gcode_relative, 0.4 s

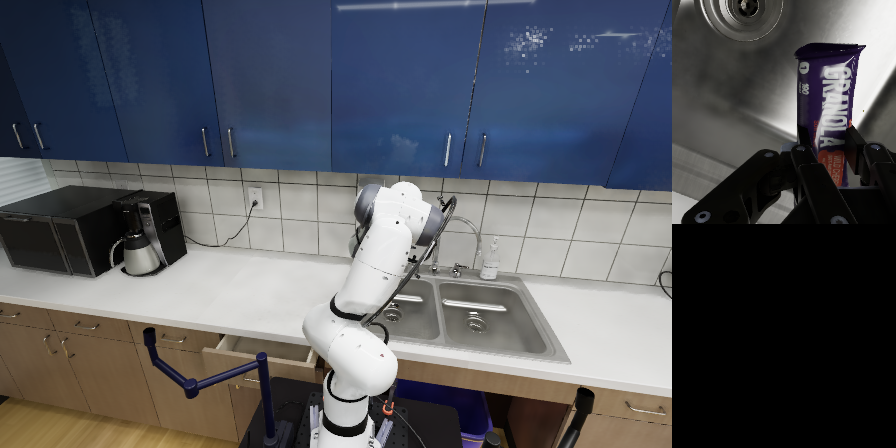R 590 -32 261, 2 -2 -100, -89 -46 -1, 29. Camera -556 -90 1069, 90 18 -40, 20 -98 0

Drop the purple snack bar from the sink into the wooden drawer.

G91 G1 X-25.7 Y37.5 Z1.4 A0.3 B0.3 C-2.7 S0.0
